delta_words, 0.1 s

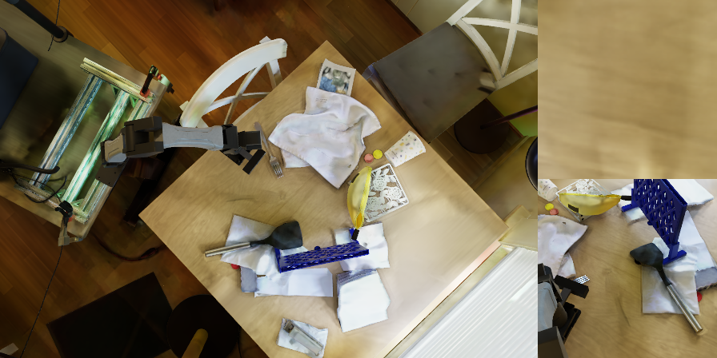R -151 1450 203, 3 100 -2, -61 1 -79, 28. Camera 1462, 0 100 5, 100 0 0

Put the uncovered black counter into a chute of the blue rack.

R right 2 up 17 tipnear 2 ccw 1 tipright 4 close 6
